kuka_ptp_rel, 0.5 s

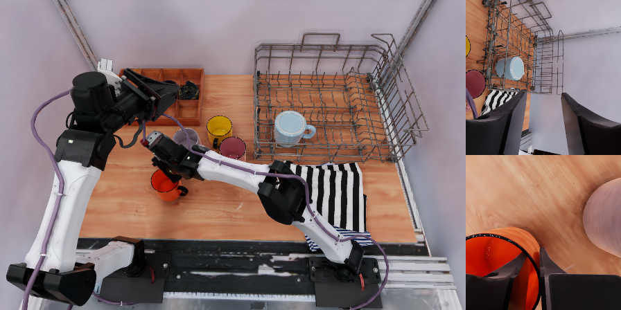R joints 64 139 120 -30 7 7, 283 227 56, 39 53 -76, 80 -59 0, 9. L joints -9 63 79 -30 20 -66, 318 165 404, 84 -47 -25, 5 -39 92, 42. Camera -166 -1 948, 50 3 -86, 2 -100 -2

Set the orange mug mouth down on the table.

R: PTP_REL {A1 -1.80, A2 -9.47, A3 -9.96, A4 3.85, A5 -3.19, A6 9.42}
R: GRIP(0.0)
L: GRIP(41.8)
